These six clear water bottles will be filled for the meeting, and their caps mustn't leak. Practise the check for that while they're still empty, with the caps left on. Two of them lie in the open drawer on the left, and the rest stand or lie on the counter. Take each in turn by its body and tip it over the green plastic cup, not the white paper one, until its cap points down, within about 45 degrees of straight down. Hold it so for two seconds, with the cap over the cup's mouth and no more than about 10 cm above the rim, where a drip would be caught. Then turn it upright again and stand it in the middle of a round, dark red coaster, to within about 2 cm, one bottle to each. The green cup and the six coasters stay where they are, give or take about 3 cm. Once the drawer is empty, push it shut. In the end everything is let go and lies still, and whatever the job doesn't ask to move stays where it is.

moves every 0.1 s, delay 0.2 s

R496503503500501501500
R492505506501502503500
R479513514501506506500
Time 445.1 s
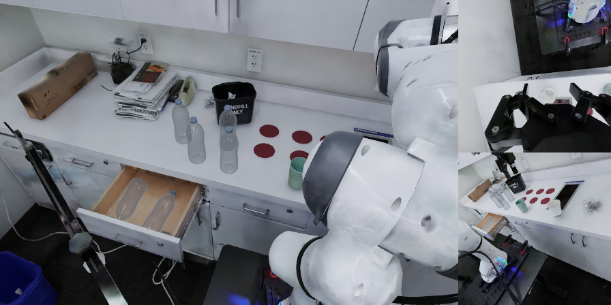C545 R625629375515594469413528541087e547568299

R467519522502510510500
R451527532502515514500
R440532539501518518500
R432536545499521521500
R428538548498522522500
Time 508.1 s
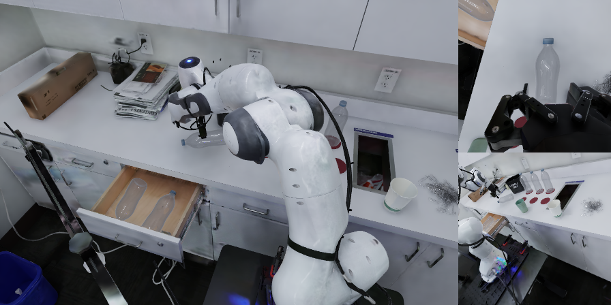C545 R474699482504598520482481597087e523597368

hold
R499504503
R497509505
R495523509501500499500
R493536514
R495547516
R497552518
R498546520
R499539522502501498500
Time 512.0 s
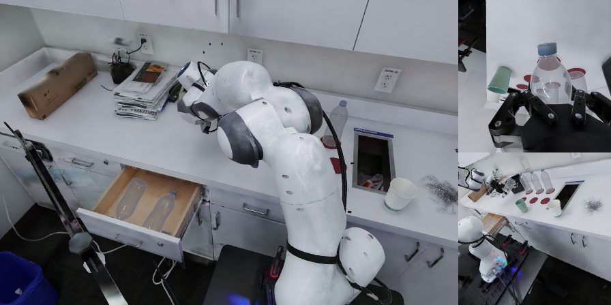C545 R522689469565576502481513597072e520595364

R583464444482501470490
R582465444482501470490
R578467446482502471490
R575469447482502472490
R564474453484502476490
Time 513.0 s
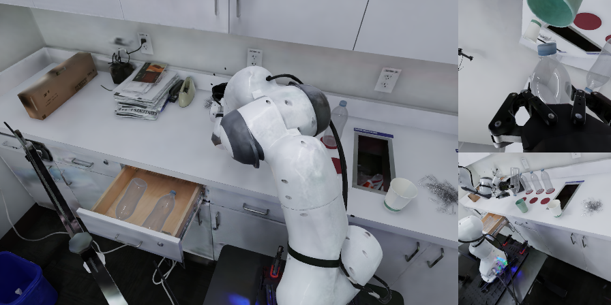C545 R574668444598511482512544589072e522591361

R505496484495500500490
R504497485495500500490
R505497485495500501490
R505497485495501501490
R505497486496500501490
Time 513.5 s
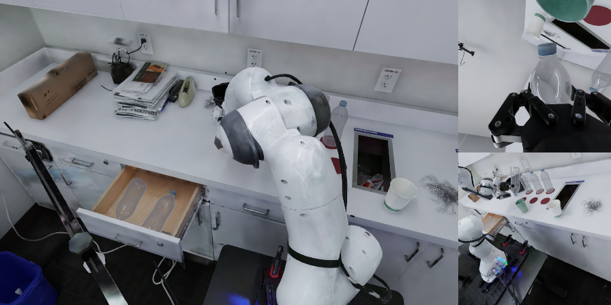C545 R576667442598506481514545588072e522591361

R504497490496500502490
R502498494497500502490
R500499497
hold
R498502502
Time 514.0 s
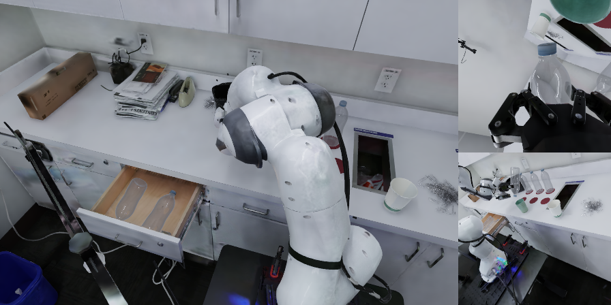C545 R577666438598506480514549586072e523589359

R498503502
R499503503
R499503503
R500503502
R500503502
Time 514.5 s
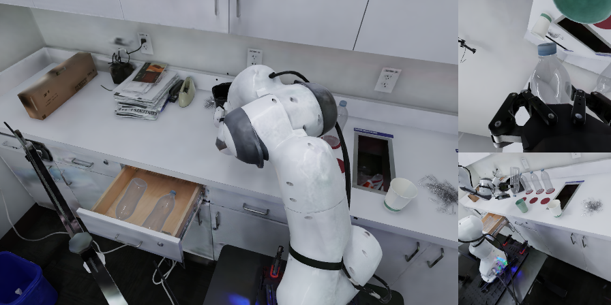C545 R577666438598507481514550586072e523588358

R501503502
R501502502
R501502502
R501502502
R500502502
R500501502
R500501502
R499500502
R499500502
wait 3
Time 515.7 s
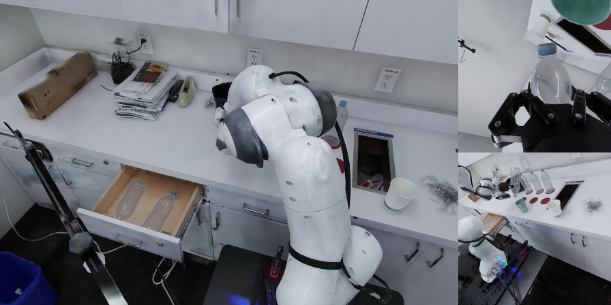C545 R577666438598507481513550586072e523589359

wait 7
R502500500497500500490
R504500501493500501490
R509502502484500503490
R514503505476499505490
R521504508465498507490
R525504511457497508490
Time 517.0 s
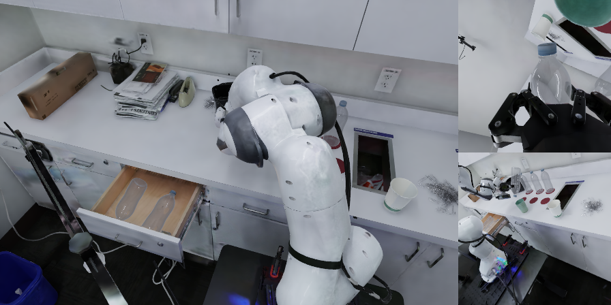C545 R578667438598507480513556582072e524589360

R529505513451497510490
R531506514447496511490
R531506515446496511490
R531506515445496512490
R530506515444495512490
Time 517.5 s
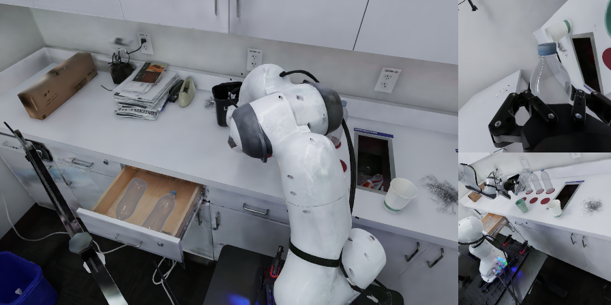C545 R588669441597507477502592540072e528590363

R529506515444495512490
R529507515444495512490
R529508515444495512490
R529509516445494512490
R529510516445494512490
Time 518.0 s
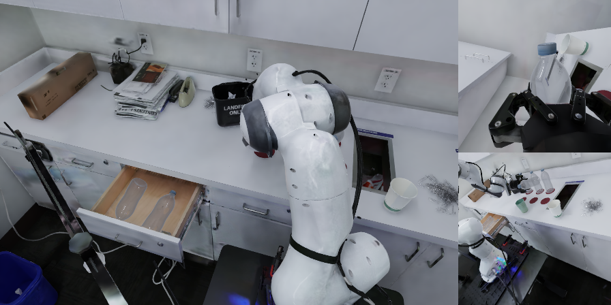C545 R600672444597507476486595471072e533592367

R529512516445494512490
R528514517445494513490
R525516516448494512490
R522517515452494511490
R517523513463495507490
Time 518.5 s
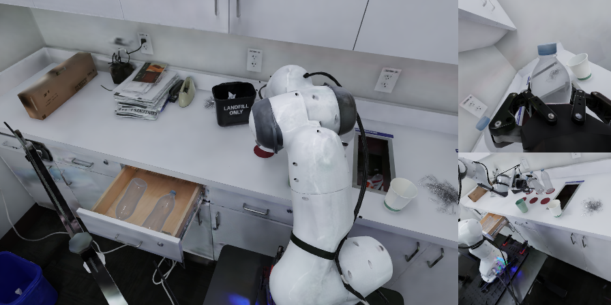C545 R612677448597508476475550417072e538596372

R512528512474496505490
R507528510485497502490
R504526509492497501490
R501520508496498500490
R501514507497498500490
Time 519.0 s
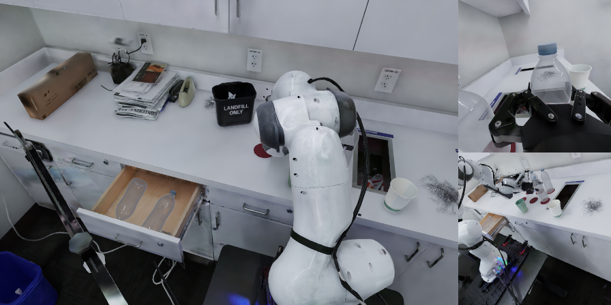C545 R618687450597508476475514404072e541601377

R500507507
R501502506
R500501506
R500501505
R500501505
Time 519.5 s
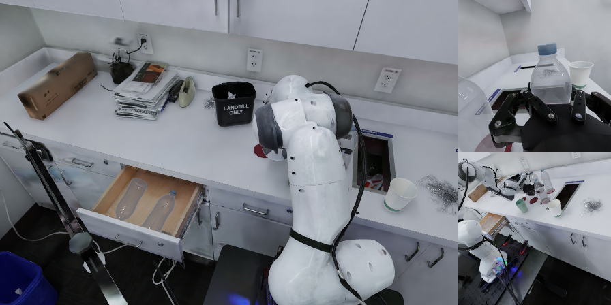C545 R618691450597507476476511404072e541605379

R500501505
R500501505
R500501504
R500501503
R500501502
R500501502
hold
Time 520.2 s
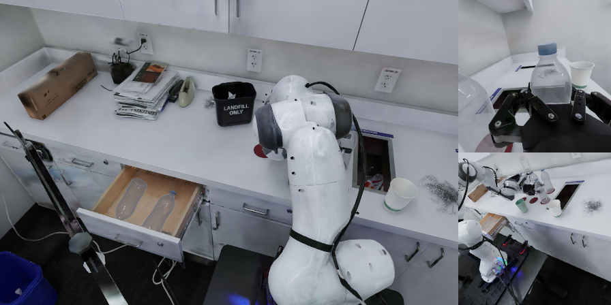C545 R618691451597507477477510403072e541605379

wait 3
R499501500500500500516
R499501500500500500516
R499501500500500500516
R499500499500500500511
R495497498
R490496499
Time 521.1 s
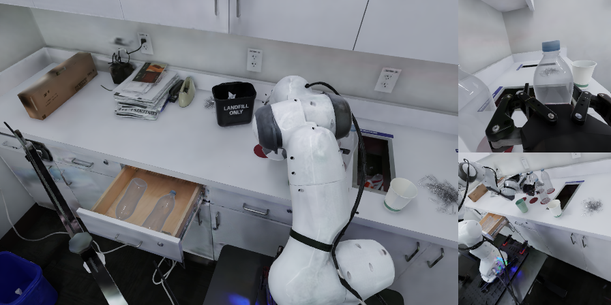C545 R618692452597508478478510403086e540606379

R475493502
R462490503
R441486505501502500500
R426483505501504501500
R412485502509508508500
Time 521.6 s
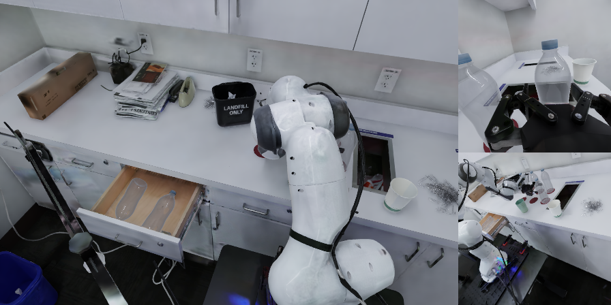C545 R611692455598509481480511403088e539606379

R406488499517512515500
R404494493523515520500
R406497486527518522500
R408501478526520521500
R410506473525521519500
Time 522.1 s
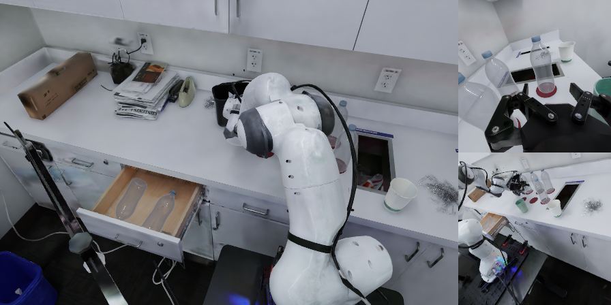C545 R577690459593529477469524408088e531605377

R410511468523522517500
R408516465521522515500
R409519464519522514500
R410521465518522514500
R412523465517523513500
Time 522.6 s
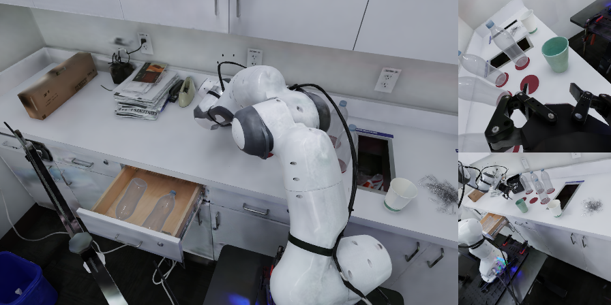C545 R542696453575560471441539429088e528601373

R413523465516524513500
R413524464514524513500
R413525464513525512500
R414528463512525511500
R414532463511526511500
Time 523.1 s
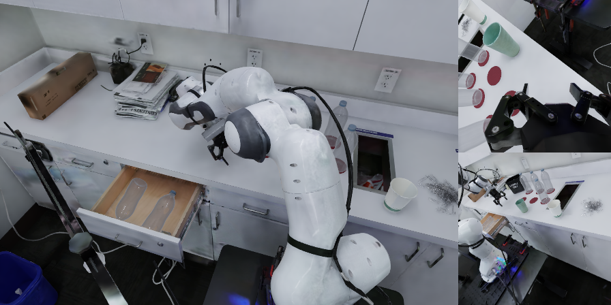C545 R507706445553579469418538458088e523601371

R415536464511526510500
R417539465510527510500
R418541467509527511500
R419543468508527511500
R423544471507527511500
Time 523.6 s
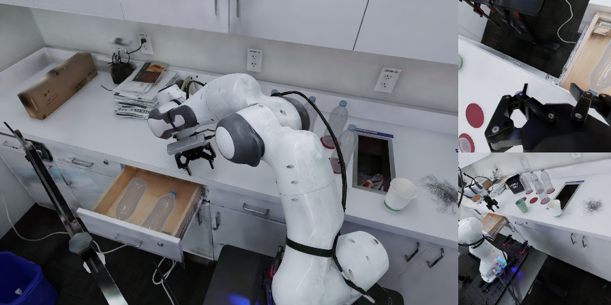C545 R472718437528591471404527491088e518603370

R426545473507526512500
R437541476505522510500
R447537478504519509500
R463527481502515506500
R476519483501512504500
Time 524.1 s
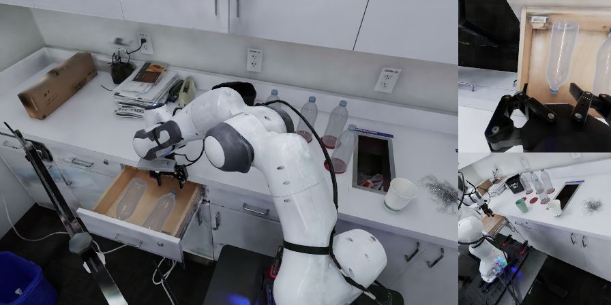C545 R441733432504598478403509522088e511609370

R489511485499508502500
R497505486498505500500
R501503486498503499500
R502502486498503499500
R502502485498502499500
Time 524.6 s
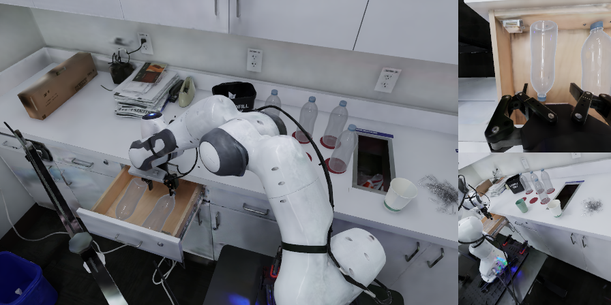C545 R432739431496598482405502532088e508612371

R503502485497502499500
R503502486498502499500
R503501490
R503498494
R503497498
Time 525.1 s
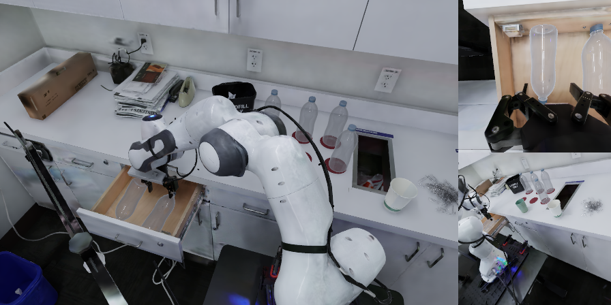C545 R432740428495598480406502534088e508612371

R504496500
R503497501
R502499501
hold
hold
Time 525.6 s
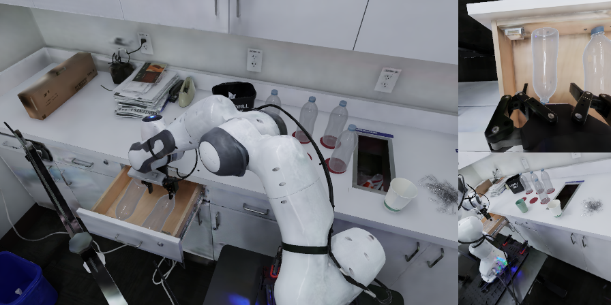C545 R433739427496598480406503534088e508611370

hold
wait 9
R499506501
R499511501
R499524499501500500500
R499536497502500499500
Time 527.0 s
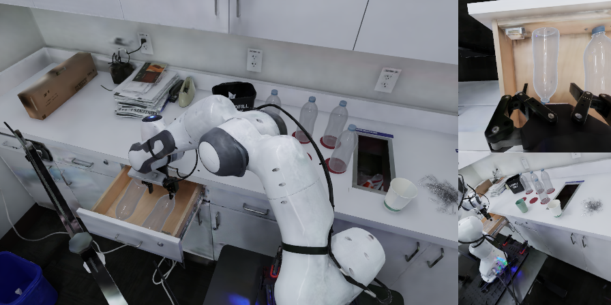C545 R433739427496598480406503534088e508611370

R498544494
R498547492
R498542493
R499535496
R499525499
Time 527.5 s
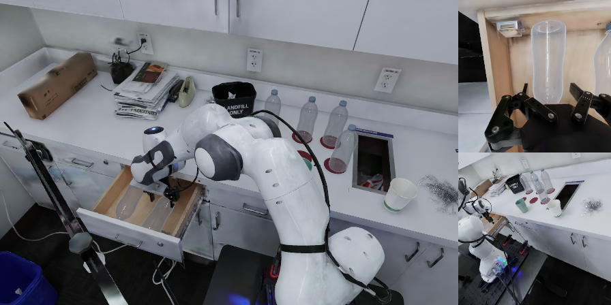C545 R433752424496598481406503534088e506616371

R498518501
R497510503
R497505505
R497503505
R497503505
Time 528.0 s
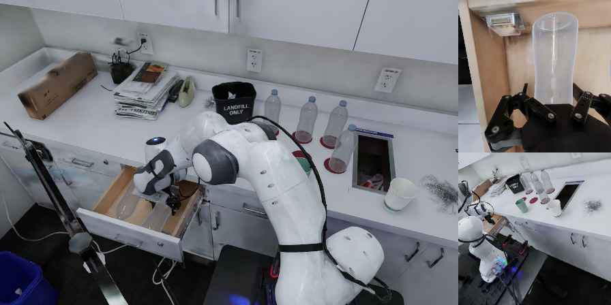C545 R433760422496598481406503535088e504621372

R497503505
R497503505
R498503504
R499503503
R500503501500500500460
R500503500500500500460
R500501499500500500460
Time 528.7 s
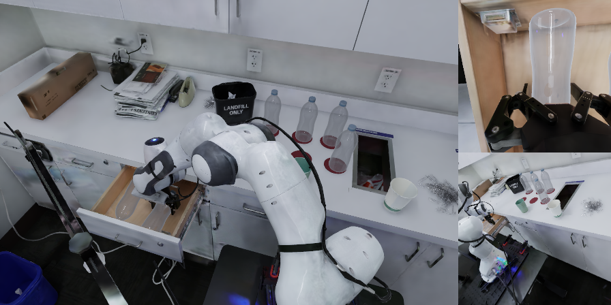C545 R432761423496598482406503535086e503622372

R500500499500500500460
R500493499499500500460
R500488499499500500460
R503473497498501500460
R505458495497502500490
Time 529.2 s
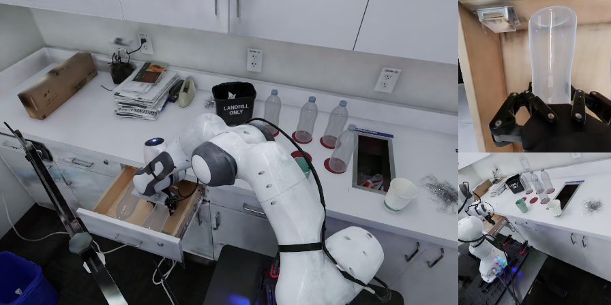C545 R432761424496598482406503535070e503622372

R515440486489512500490
R524426476481521501490
R539417465475526501490
R550413458472527500490
R562414459473524501490
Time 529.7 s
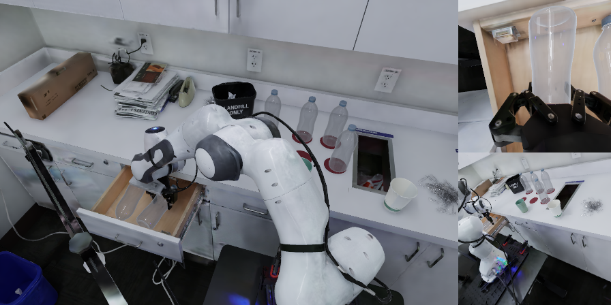C545 R434748424494597475412507546070e507615371

R568417461474522501490
R574422469478519504490
R577427476480518506490
R579431483483516510490
R579435488485515514490
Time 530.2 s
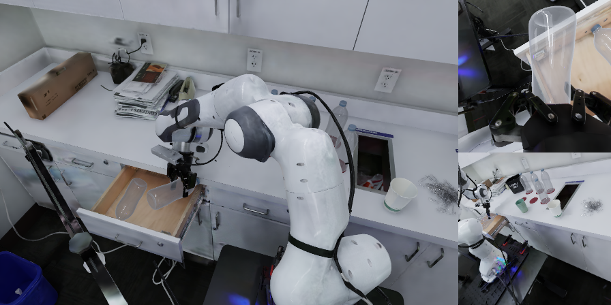C545 R456721418482585450429524566070e525598369

R579438492488515517490
R579440496491516518490
R577442497494517519490
R575444498496517520490
R573445499498519521490
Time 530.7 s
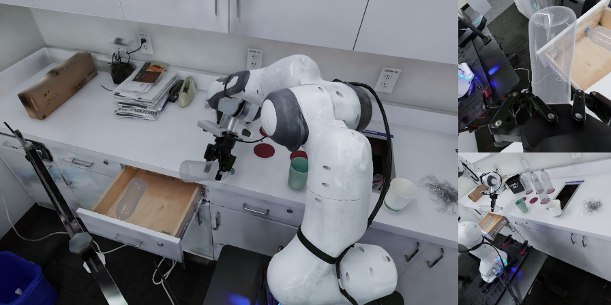C545 R487700421460572443442528576069e543587363

R572446500499520522490
R573448501501521523490
R574449502503523524490
R571454502505524523490
R569457502506524523490
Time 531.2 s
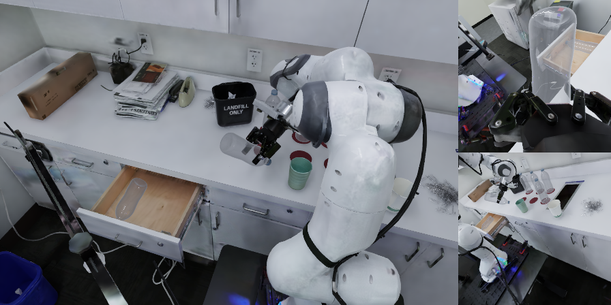C545 R519683426432558455458520589069e557581356

R557464501506522521490
R546470500506519519490
R528477499506514515490
R516482498506510511490
R503487498505506508490
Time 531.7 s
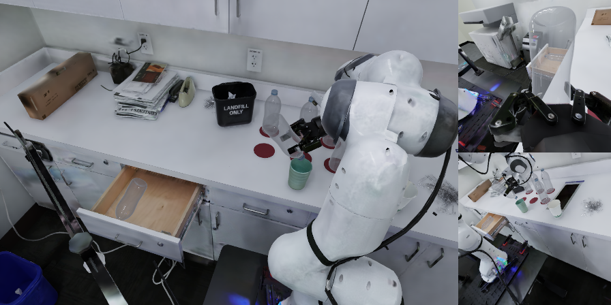C545 R547672429411542480482511598069e568580351

R496489497504503506490
R493490496504502506490
R493490495504502505490
R493491495504502505490
R493491495504502505490
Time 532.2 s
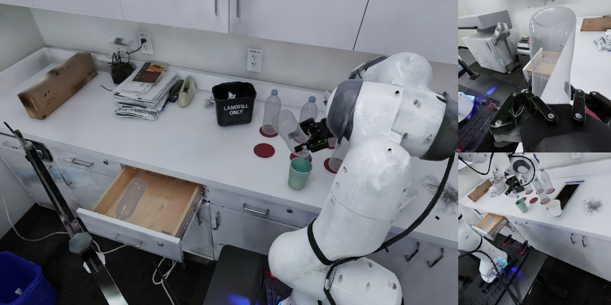C545 R551670430409538485488509599069e570580350

R495492495503501504490
R497493495502501503490
R499494497
R499496498
R499499500
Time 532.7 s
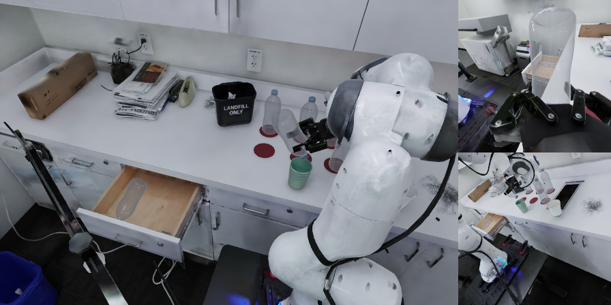C545 R550668429407535487488505599069e570579349

hold
R499502501
R500502501
R500502502
R501502502
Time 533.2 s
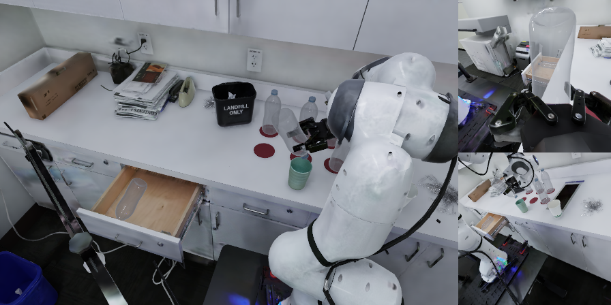C545 R549667428407534488489505599069e569578348

R501502502
R501502502
R501502502
R501502502
R501502502
R501502502
R501501502
R501501502
R501500502
R501500502
R501500502
R501500502
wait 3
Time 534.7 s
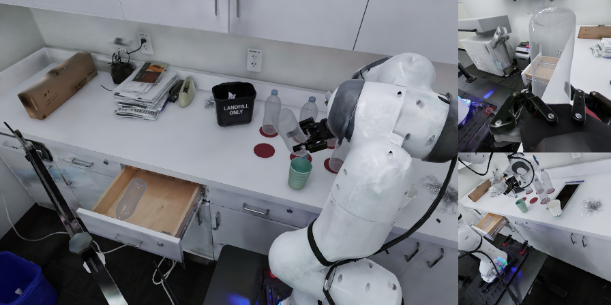C545 R549668429407534488489505599069e570579348

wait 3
R501501500500500496490
R501502501500500492490
R503502504499499483490
R504501505498498474490
R506498509499499462490
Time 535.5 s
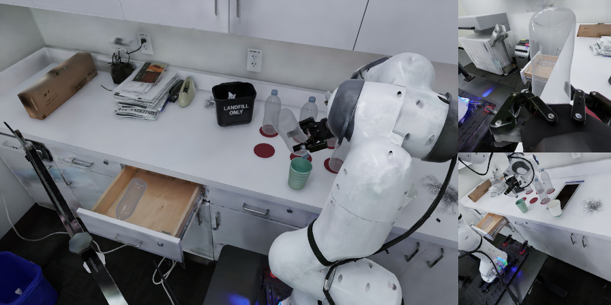C545 R550669430408537488489505599069e569578347

R508496512500499454490
R510494515502500448490
R512494516503501445490
R514497518504501444490
R516500518505501445490
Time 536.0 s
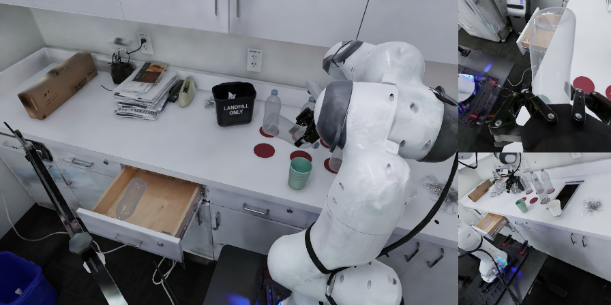C545 R555671437439578486492511599069e561574341

R519504520506501447490
R522507522506501448490
R525510525506501450490
R527511528506502451490
R525513529506502457490
